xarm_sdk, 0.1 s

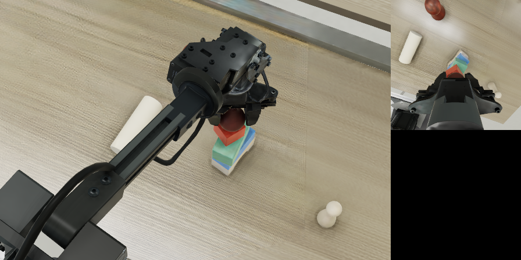R 305 -75 136, 2 -1 -100, 41 -91 2, 31. Camera 7 -152 827, 35 15 -93, 39 -92 0
arm.set_servo_cartesian([304.7, -75.0, 136.3, 178.8, -0.7, 24.5])
arm.set_gripper_position(524)

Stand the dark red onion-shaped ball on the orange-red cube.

arm.set_servo_cartesian([302.6, -74.1, 133.1, 179.5, 0.0, 24.5])
arm.set_gripper_position(0)
